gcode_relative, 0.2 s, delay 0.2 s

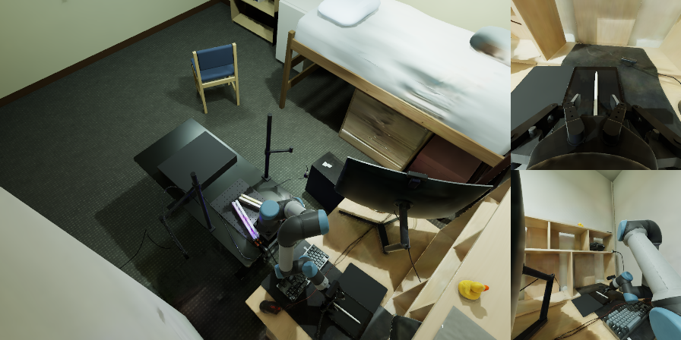R 614 -97 82, 80 6 -60, 8 -100 0, 61. Camera 489 -639 1871, -38 40 -83, 73 69 0

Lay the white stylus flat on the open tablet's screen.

G91 G1 X-2.0 Y-0.5 Z3.2 A0.3 B-0.1 C0.0 S85.0
